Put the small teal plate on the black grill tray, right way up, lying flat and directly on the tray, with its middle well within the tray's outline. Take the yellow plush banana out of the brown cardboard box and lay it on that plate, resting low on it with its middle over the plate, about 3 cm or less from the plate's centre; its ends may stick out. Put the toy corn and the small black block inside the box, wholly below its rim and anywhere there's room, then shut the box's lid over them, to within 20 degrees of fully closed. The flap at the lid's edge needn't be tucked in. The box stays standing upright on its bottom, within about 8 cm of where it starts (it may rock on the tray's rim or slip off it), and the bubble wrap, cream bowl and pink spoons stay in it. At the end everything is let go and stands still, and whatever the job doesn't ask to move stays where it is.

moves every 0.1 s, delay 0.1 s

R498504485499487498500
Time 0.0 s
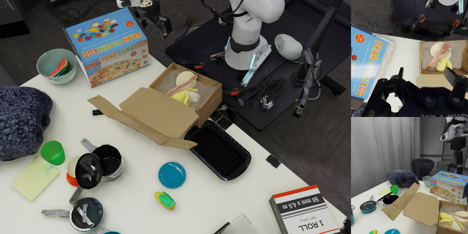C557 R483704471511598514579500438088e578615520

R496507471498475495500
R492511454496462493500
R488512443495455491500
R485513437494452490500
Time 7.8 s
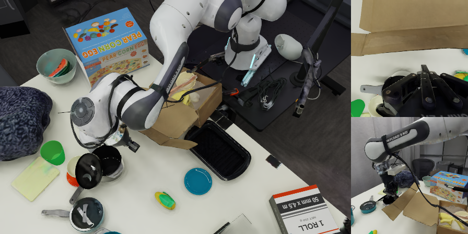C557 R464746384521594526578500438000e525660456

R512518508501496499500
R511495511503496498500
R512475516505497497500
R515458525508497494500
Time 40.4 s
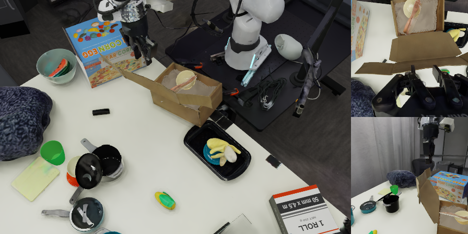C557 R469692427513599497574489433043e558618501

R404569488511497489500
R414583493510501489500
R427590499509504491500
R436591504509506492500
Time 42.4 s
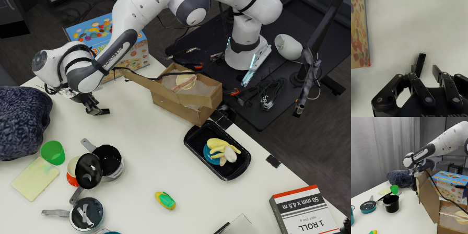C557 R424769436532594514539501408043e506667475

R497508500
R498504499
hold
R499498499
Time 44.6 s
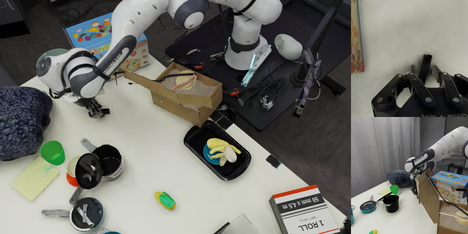C557 R425778438533594514537501407040e505670475

R500500501499501501460
R502498501500501500470
R502498502500501500480
R502498501500501500482
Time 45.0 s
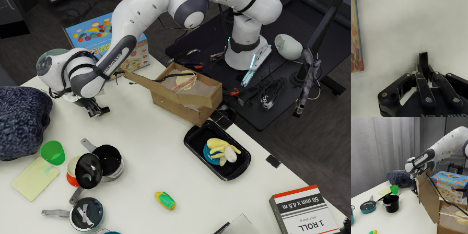C557 R425778438532594513537500407018e505670475

R502498501500501500482
R501498500500500500482
hold
hold
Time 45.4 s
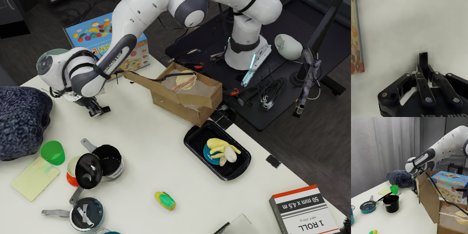C557 R425778439532594513537500407018e505669475

hold
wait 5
R498489499
R495477498500498499490
R493466501496484497490
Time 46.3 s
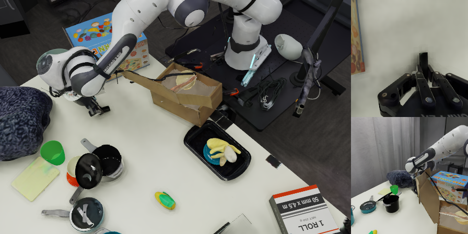C557 R425777438532594512537500407018e505668476

R491458505493470493490
R490459511489457490490
R488463516486450489490
R488469520484448488490
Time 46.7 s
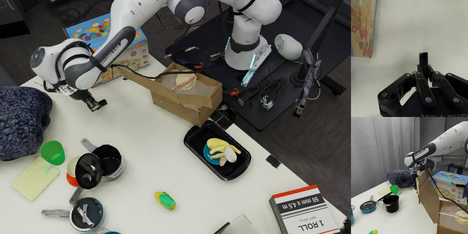C557 R424765439534593514565488425018e505667478

R490473522482447488490
R493476525479448489490
R496478527477448490490
R502477532474449492490
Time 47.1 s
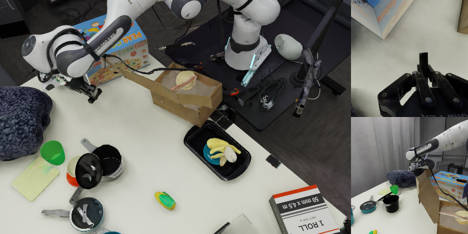C557 R421757444536592513590468471018e504665483

R509474536472450493490
R523471544469451497490
R533469550466453500490
R554470552470466504490
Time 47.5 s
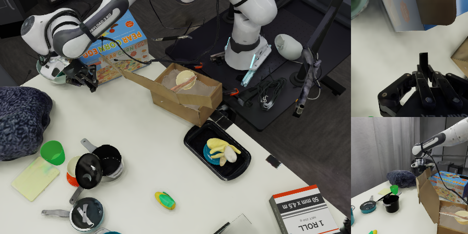C557 R423751454537593502589463526018e507654493

R572471551473479505490
R593479541484496505490
R616493533493508501490
R636513517503514497490
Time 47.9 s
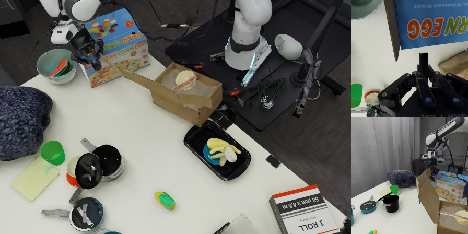C557 R430734464525595483590483541018e523634504

R648531504508515493490
R647539492512514492490
R635534485513512495490
R609517478513510501490
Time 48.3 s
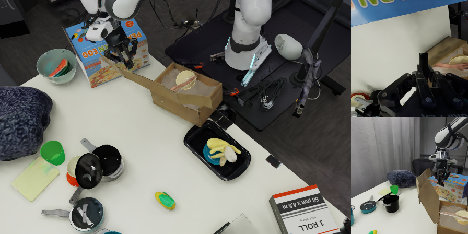C557 R468741462531594488592473527018e547620504

R587499472511508505490
R576491468509507507490
R572490466508506507490
R570495467507505507490
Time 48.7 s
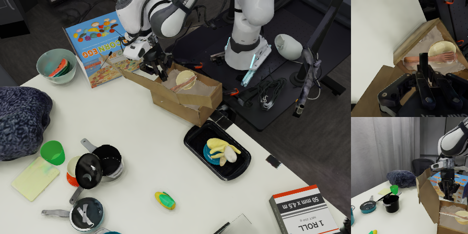C557 R496742452529596497594472518018e566616502

R569500467506504506490
R566510471504503506490e542500509
R563518475502501505490
R550526484500500504490
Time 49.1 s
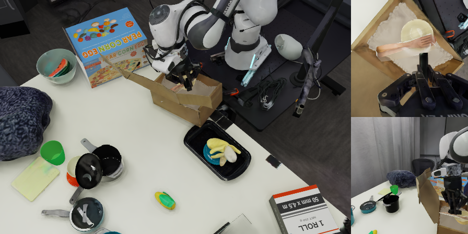C557 R516745444526597503596474513018e578615503

R539531490499499503490
R517532494
R500530495
R493520492
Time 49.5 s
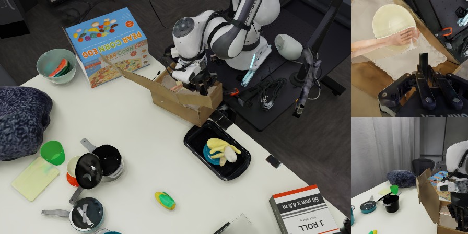C557 R528756444522597504597477513018e581615503

R492511488
R493504487497499499514
R493500487498499499514
R493498487498499500514
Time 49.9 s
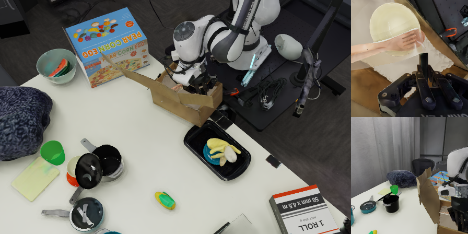C557 R528759445523597504597477512025e578615502

R493497487498499500506
R494498488
R495499491
R497500494
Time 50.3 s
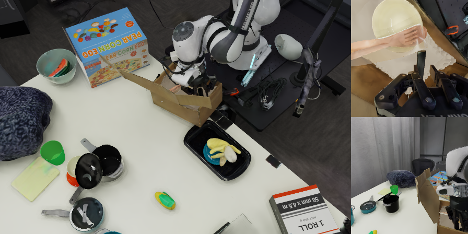C557 R526758442522597502597478513032e577615501

R499501498
hold
hold
hold
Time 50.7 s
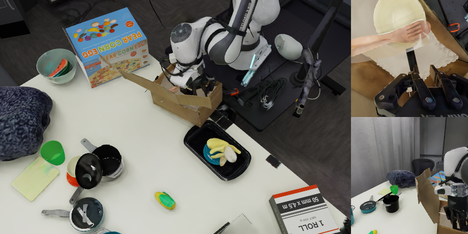C557 R526759441523597502596477513032e575615501

R500499502
R500499502
R500499502
R500499502
R500499502
R500499502
R500499502
R500499502
R500499502
R500499502
R500499502
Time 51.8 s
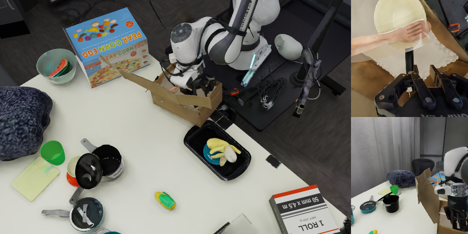C557 R526758441523597502596477514032e575615501

R501500502
R501500502
hold
hold
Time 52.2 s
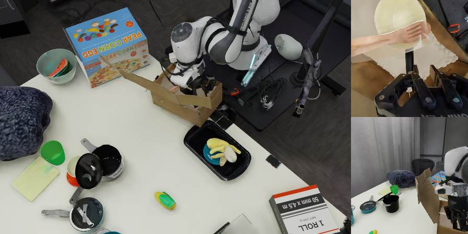C557 R526758442523597502596477514032e576615501

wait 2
R497487499
R495474499500499499500
R496452494497489499538
R498434489494480499538
R509427479490464500535
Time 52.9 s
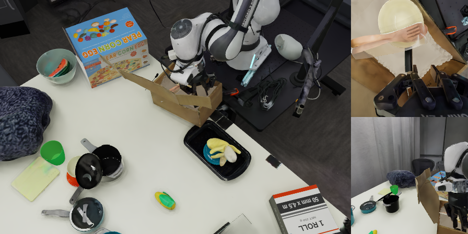C557 R525750441523597503595477522045e582616504

R522428471487451501525
R537435460486444502515
R546442453486443502506
R550448444487447502500
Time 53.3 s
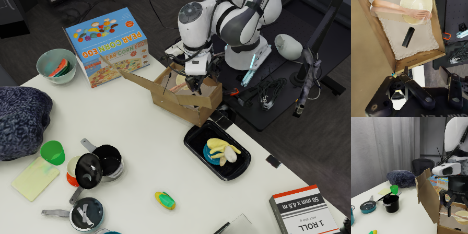C557 R531733433519598502576484562070e592617511

R550452438488450502500
R542458427492460501500
R535463419495468500500e458491471
R515476409501485497500e433490443
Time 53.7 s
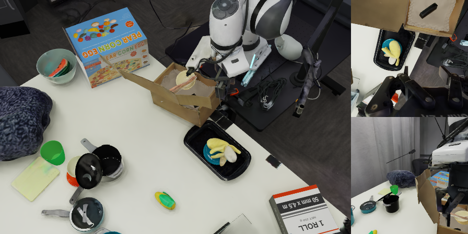C557 R547717413511599498536498593070e592617514

R497487400506499494500
R473508397509513492500
R457524396510521491500
R442540406508524490500
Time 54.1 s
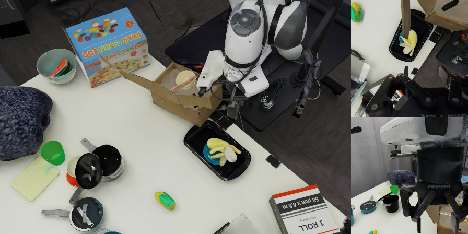C557 R545713389508600501537496593070e576617499

R435550415505523489500
R432557428501520489500
R430559437497517490500
R430561445494514492500
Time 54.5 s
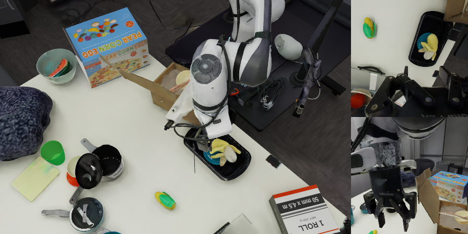C557 R525726370515599501554491584070e551625480

R431562450492512492500
R432563454490510493500
R432565456488508493500
R434566458488506493500
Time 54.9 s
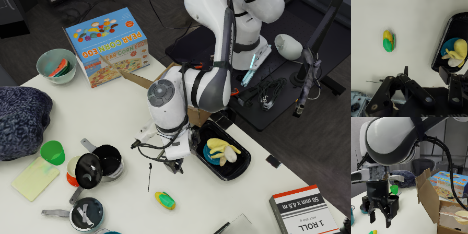C557 R505742359520598490562495578070e535637470

R436567459487505492500
R456563464490504493500
R475559468492503494500
R491543476495502495500
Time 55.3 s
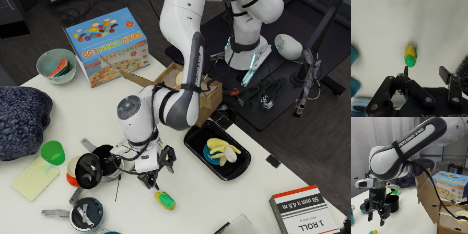C557 R490756353523596481564500577070e525648466

R499527481497501496500
R501515486498501497500
R500509488499501498500
R500509491
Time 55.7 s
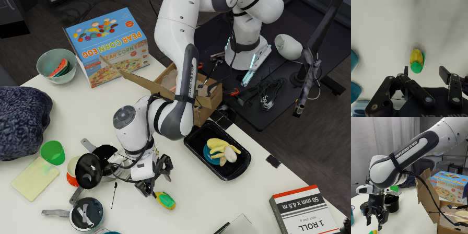C557 R489762349524595478565501576070e522655463

R501511493499501497500
R501512496
R500511498
R499507499
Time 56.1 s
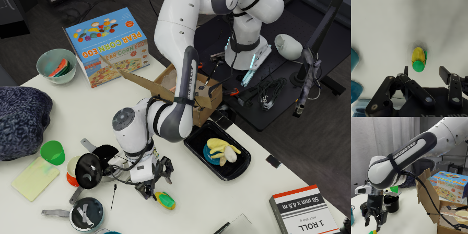C557 R490764348526594477565500576070e522657462

R499502499
R500498499
R500496500
R500497501
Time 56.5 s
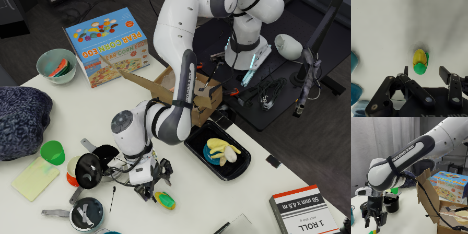C557 R489765347526594477566500576070e521658461

R501498503
R501499504
R501499504
R501499504
R501499504
R501499503
R504509501
R507519498
R509528496501499500500
R510534492
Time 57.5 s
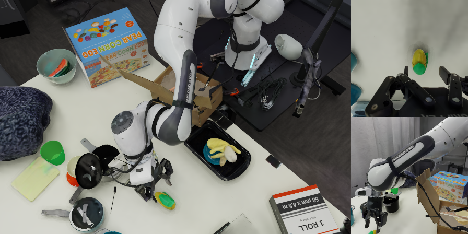C557 R490767347527594478565499576070e522659460

R508534489
R505531487498499502500
R500521488498499502500
R497513489498500502500
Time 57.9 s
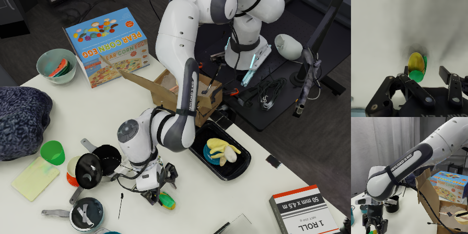C557 R494775347528594480564497577070e522662458

R494507490498500502460
R493505490498501502460
R494505490498501502460
R495506491498501502460
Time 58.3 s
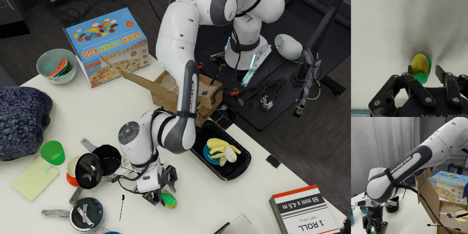C557 R494775347528594480564498577046e522663458

R496506492498500502460
R497505494499500502464
R498506496500500501467
R499506498500500501467
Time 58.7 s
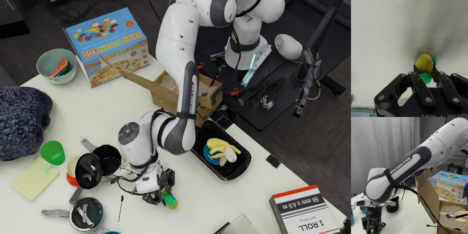C557 R493776344527594478564500577033e522664457

R499506500500500500467
R500506501
R500506502
R500506502
R500505502
R500505502
R500505502
R500505502
R500505502
R500505502
R500505502
R500505502
R500505502
R500505502
R500505502
R500505502
R500505502
R500505502
R498493504
R496480506
R496460515501502499490
R496440525502503499490
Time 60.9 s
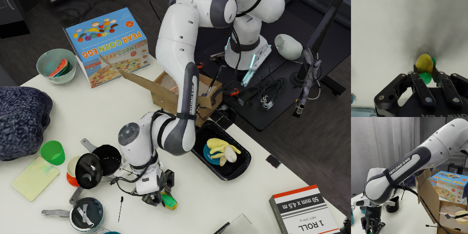C557 R492775344526594477564501577033e522662458

R499424535504504498490
R505415545505504496490
R511413551506505495490
R515416554506506495490
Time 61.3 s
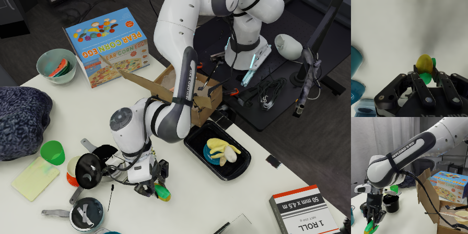C557 R487756349525594478566500575033e523653463

R517420556507506495490
R518423556507506495490
R519425556507506495490
R519426556506506495490
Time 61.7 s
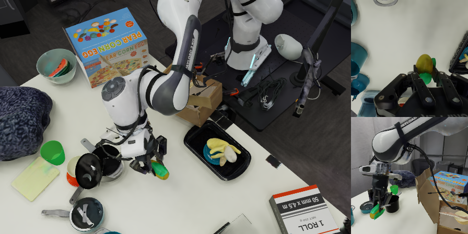C557 R487735360526595481569495572033e529640472

R520427556506507495490
R520427556506507495490
R521429556506507495490
R522430556506507496490
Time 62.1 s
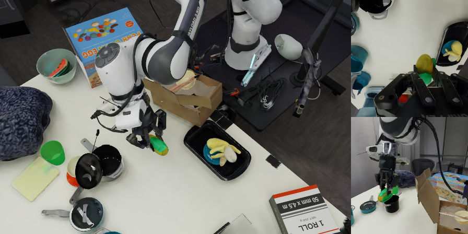C557 R487716372528595483573491568033e536631480

R523433558505508496490
R525435559505509496490
R527440563506509495490
R529444566506510495490
